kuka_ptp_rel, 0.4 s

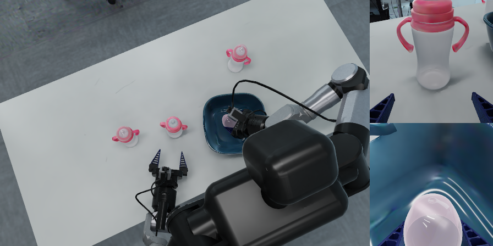R joints -60 -60 102 -131 4 55 -3, 289 -95 60, 52 38 -77, 59 -81 0, 58. L joints 27 44 -28 -104 17 -25 87, 270 184 76, 84 -50 -22, -51 -86 1, 88. Camera 103 187 1317, 20 -8 -98, -42 -91 -1

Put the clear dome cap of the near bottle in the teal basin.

R: PTP_REL {A1 5.27, A2 1.62, A3 -3.37, A4 3.85, A5 1.33, A6 -1.21, A7 -2.66}
R: GRIP(18.1)
L: PTP_REL {A1 0.86, A2 0.46, A3 0.30, A4 -0.75, A5 0.06, A6 -0.19, A7 -0.07}
L: GRIP(89.9)
